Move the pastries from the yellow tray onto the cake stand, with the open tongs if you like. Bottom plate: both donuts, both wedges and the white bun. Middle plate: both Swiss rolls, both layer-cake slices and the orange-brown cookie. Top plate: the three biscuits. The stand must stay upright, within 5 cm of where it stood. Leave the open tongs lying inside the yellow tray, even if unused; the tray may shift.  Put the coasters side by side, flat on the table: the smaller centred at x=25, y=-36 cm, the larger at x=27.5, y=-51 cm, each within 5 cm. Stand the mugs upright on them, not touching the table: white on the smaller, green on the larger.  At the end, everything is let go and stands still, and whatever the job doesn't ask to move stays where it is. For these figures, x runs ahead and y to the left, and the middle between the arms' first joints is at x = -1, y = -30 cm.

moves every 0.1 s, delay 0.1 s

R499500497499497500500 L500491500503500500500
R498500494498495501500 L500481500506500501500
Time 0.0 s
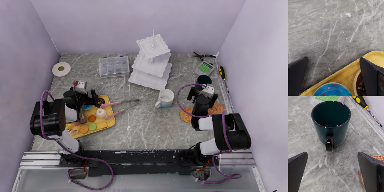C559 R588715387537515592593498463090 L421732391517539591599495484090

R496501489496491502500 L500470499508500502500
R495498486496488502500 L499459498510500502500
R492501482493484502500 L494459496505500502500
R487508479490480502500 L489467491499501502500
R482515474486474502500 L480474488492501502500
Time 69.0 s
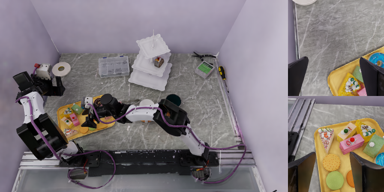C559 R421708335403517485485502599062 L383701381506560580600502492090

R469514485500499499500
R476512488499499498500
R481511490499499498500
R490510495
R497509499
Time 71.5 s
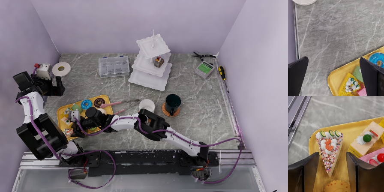C559 R404730328404520481482504598050 L383701381506560580600502492090

R498497497501499503500
R498497497501499503500
R498498497501499503500
R499498497
R499499497
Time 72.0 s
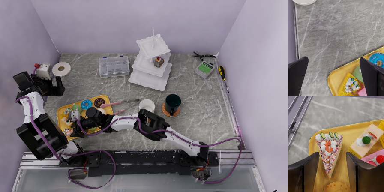C559 R403729328403518481481503598050 L383701381506560580600502492090

R500501498
R501502499
R502504500
R502504500
R502504500
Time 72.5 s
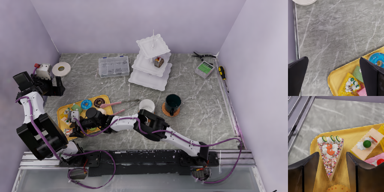C559 R403728328403516481481502598050 L383701381506560580600502492090

R502504500
R502505500
R502504500
R501503500
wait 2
R500500500500500499493
R500500500500500499493
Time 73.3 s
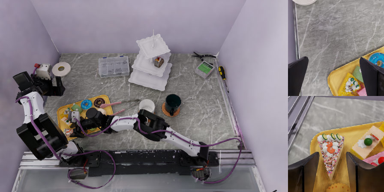C559 R403729328403517481481502598049 L383701381506560580600502492090

R500500500500500500486
R500500500500500499486
R500500501500500499486
R500500501500500500486
R500500500500500500486
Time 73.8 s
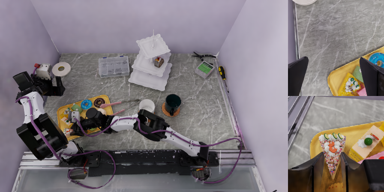C559 R403729328403517481481502598029 L383701381506560580600502492090

R500500500500500500486
R500500500500500500486
R500500501500500500493
R500500500500500500493
R500500500500500500493
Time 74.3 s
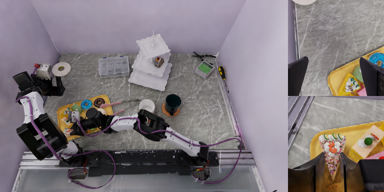C559 R403729328403517481481502598026 L383701381506560580600502492090

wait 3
R500490500501500501490
R500480500501500503490
R500466501502501505490
R500452501502501507490
R506442505502504507490
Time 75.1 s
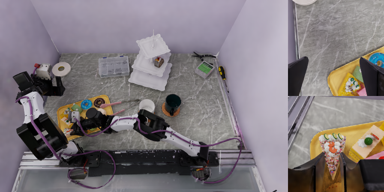C559 R403729328403517481481502598026 L383701381506560580600502492090

R512431508503506508490
R527424513503509508490
R537421517503510509490
R553426520503511509490
R561429527503511509490
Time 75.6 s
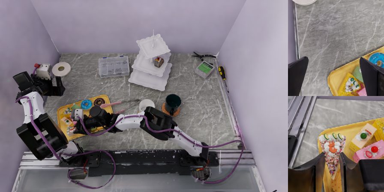C559 R413719328403519486486502599026 L383701381506560580600502492090

R570436532503511509490
R574439533503510509490
R576443531503509509490
R577447528503508508490
R577452525503505508490
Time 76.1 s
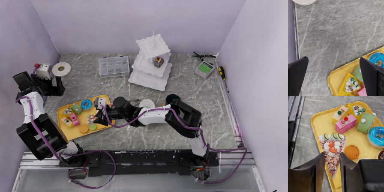C559 R442707339402520500501503600026 L383701381506560580600502492090

R578458523503504507490
R579465522503502506490
R580471521503501504490
R579477520503500503490
R579482518502499502490
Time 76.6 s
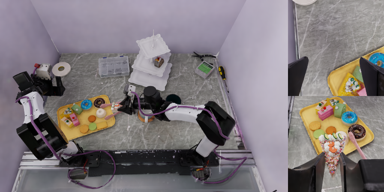C559 R473696352402516511512503599026 L383701381506560580600502492090

R578487518502498501490
R578492518501497500490
R576496520502497500490
R575500520501496500490
R572505521501496500490
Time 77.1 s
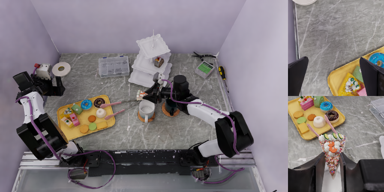C559 R504692367403515520521502598026 L383701381506560580600502492090

R568505523501496501490
R560505528502496501490
R554506532502497501490
R546509532502497501490
R541510532502497501490
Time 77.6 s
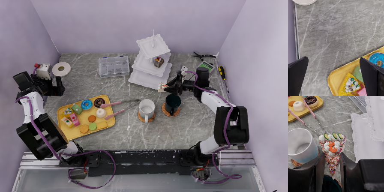C559 R532696383405517527527503596026 L383701381506560580600502492090

R535513535502497502490
R531515537502497502490
R524518540502498502490
R519520542502498503490
R511520540502498503490
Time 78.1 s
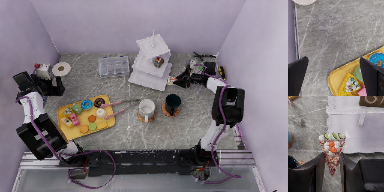C559 R546706401406519529530503595026 L383701381506560580600502492090

R506518539502498503490
R501515534503498503490
R498511533504499503490
R494508528504499503490
R492506526503499503490
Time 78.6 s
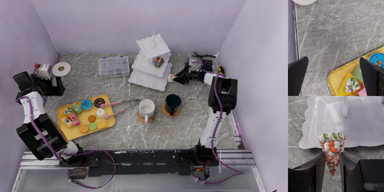C559 R549718415406519530531504595026 L383701381506560580600502492090

R487501522503499502490
R481497519503499502490
R477494515
R475493514
R474494513
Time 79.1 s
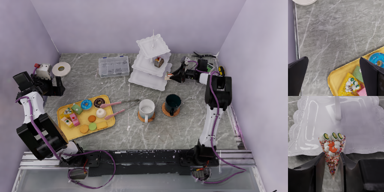C559 R543721421406517529530503595026 L383701381506560580600502492090

R474495513
R475497512
R475498513
R477501513
R479504513
